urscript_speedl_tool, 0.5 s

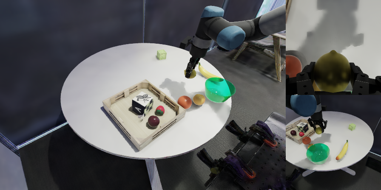R 248 469 646, -8 100 2, 55 3 84, 48. Camera 606, 1 70 71, 100 -1 0

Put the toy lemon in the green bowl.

speedl(in_tool([-0.210, 0.029, 0.000, 0.06, 0.15, -0.59]), a=5)
rq_move(231)
